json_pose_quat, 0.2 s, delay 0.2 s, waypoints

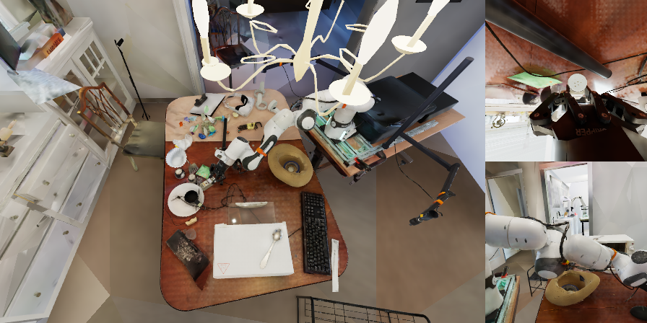R 906 -61 33, 72 13 -68, -19 98 -1, 40. Camera 991 578 1195, -24 -49 -84, -90 43 0
{"arm": {"position": [0.906, -0.061, 0.033], "rotation": [0.398, -0.090, 0.912, 0.033], "gripper": 0.040}}

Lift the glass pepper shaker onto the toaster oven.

{"arm": {"position": [0.905, -0.061, 0.033], "rotation": [0.397, -0.087, 0.913, 0.036], "gripper": 0.000}}
